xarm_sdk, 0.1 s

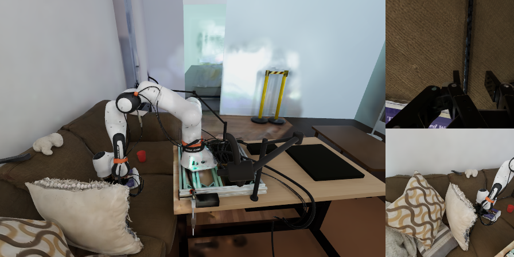R 506 7 64, -6 -3 -100, 86 51 -7, 37. Camera 77 950 992, -8 -90 -43, -100 9 0
arm.set_servo_cartesian([506.1, 6.6, 64.5, -175.9, -0.3, 120.8])
arm.set_gripper_position(358)

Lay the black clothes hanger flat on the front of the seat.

arm.set_servo_cartesian([508.8, 5.8, 50.3, -176.1, -0.1, 121.0])
arm.set_gripper_position(356)
